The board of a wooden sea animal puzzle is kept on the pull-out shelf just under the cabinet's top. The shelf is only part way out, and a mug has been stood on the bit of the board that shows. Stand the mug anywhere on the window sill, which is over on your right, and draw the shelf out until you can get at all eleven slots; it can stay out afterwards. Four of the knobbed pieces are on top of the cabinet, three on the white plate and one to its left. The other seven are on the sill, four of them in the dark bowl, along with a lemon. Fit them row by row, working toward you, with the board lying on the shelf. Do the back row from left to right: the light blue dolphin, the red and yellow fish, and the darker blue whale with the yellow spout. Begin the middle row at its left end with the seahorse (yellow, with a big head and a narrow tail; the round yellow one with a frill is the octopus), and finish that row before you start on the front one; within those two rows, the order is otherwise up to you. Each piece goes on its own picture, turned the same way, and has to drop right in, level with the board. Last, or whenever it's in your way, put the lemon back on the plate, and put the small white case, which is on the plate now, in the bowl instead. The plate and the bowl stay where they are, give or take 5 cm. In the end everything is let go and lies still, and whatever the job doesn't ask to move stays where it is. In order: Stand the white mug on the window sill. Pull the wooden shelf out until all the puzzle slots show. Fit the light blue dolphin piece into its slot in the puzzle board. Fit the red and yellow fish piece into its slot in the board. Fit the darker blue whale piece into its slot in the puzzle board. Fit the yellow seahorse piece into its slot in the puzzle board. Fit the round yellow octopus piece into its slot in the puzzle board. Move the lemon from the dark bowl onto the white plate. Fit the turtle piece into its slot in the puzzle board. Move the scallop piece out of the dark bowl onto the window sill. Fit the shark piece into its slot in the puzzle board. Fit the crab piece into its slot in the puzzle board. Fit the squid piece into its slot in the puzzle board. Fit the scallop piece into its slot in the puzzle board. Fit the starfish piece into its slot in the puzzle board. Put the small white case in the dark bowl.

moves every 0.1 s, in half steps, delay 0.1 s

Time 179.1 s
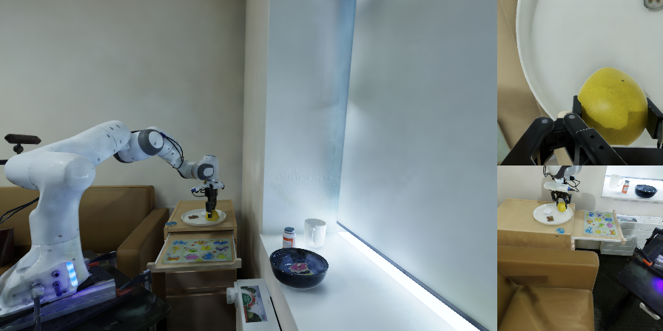C507 R450616593499600501516499599061e392509496

R498500502498500498520
R498500502498500498520
R498498500498500498514
R500492500498500498506
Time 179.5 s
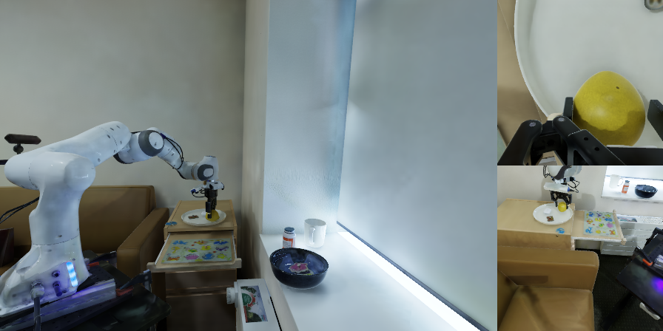C507 R450618593499600501516500599081e392510496

R500488500
R502488498
R503492494
R503494492
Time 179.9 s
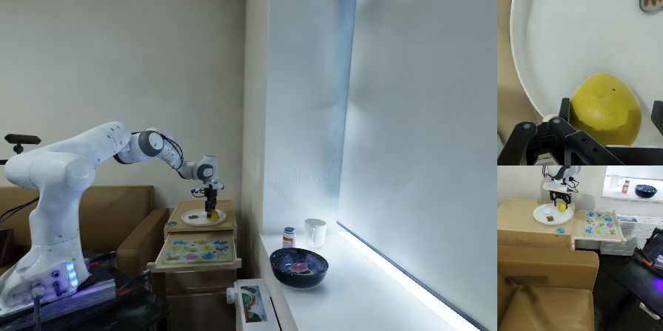C507 R450617594499600501516499599082e392511496

R503496490
R501496492
R499496494
R499472496
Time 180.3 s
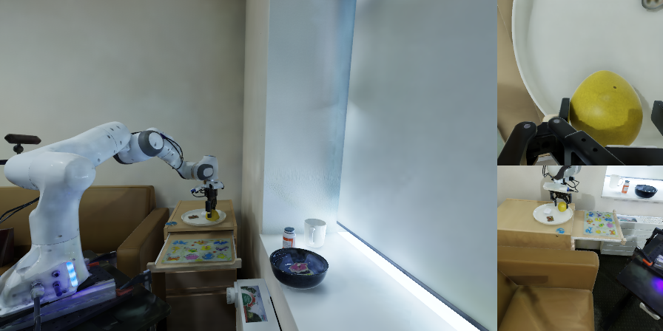C507 R450617593500600500516500599082e392510496

R497450495
R502404488500490500495
R505368477500480500495
R518352442500466502491
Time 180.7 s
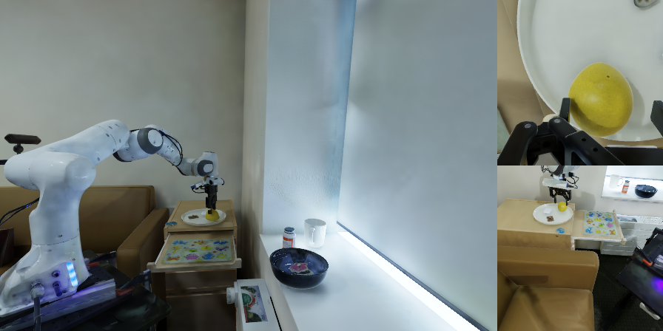C507 R451609594502600500514499599079e392506495

R529350409497458504495
R542374371497450504491
R549398347497446504495
R554428330497442504489
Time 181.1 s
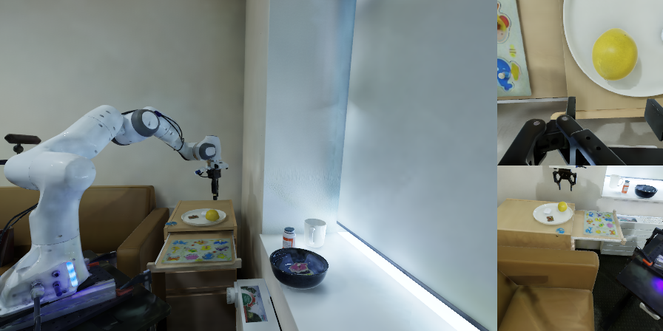C507 R461585582504600499492502600066e392487488

R554446326499438504493
R556462326502434502487
R556470330504432503493
R558474332504430501487
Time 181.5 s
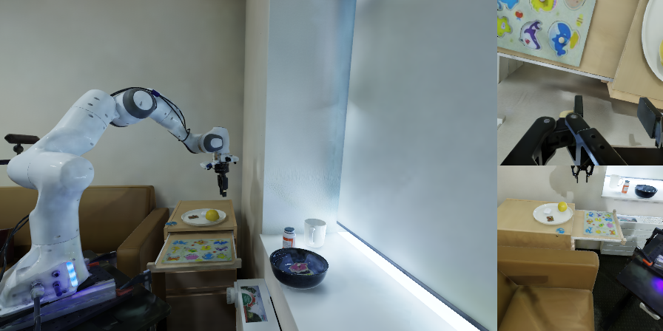C507 R472578559503600496468504595055e394473477

R559474337504428499493
R558474341504426499487
R560472345504426499493
R562472347504424499488
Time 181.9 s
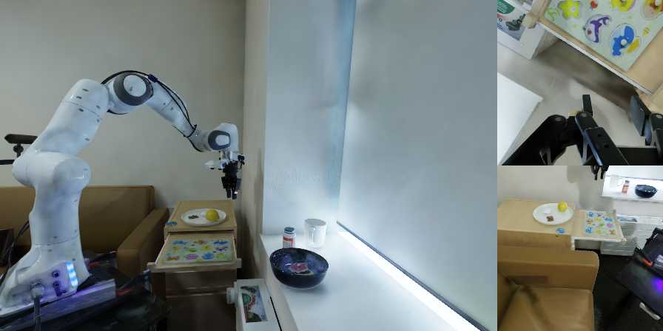C507 R484574533503600495439506579041e396463465

R565470350505424497494
R567472352505424497495
R569474354505424497500
R572480357503424494500
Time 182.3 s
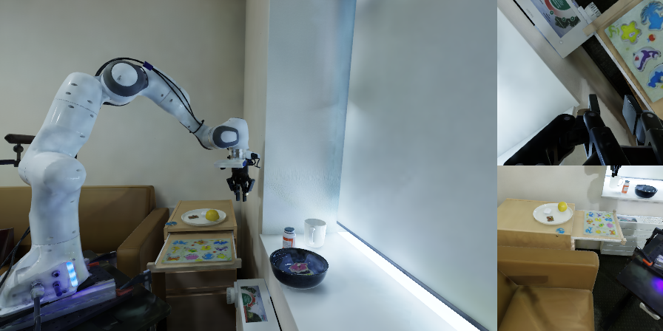C507 R496570508504600495415505553031e399458454

R576486357503422494500
R580498360503424494500
R584508360501426494500
R589522365501428494500
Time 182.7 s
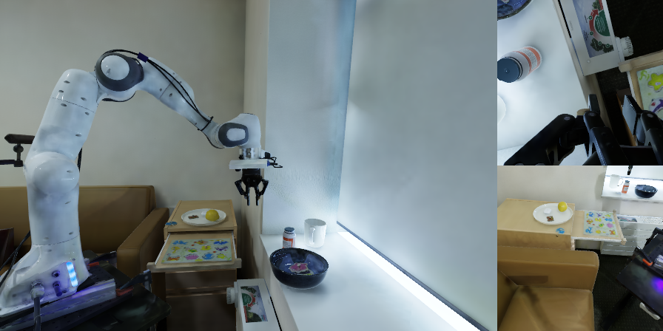C507 R508568483505600496402505519031e402456446

R593532369501428494500
R600552377501432494500
R607566382501434494500
R614584389503438494500
